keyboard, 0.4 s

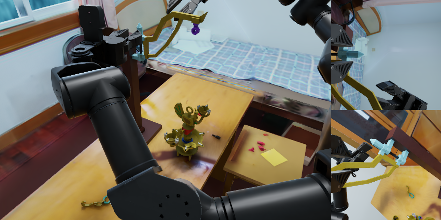R 25 212 759, -66 44 -60, 75 46 -48, 26. L -101 261 706, 27 9 96, 96 0 -27, 28. Camera 760, 0 61 79, 100 0 0

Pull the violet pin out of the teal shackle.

R> d10 f8 s2 k5 e3 l3 L> d2 f24 s15 k3 j2
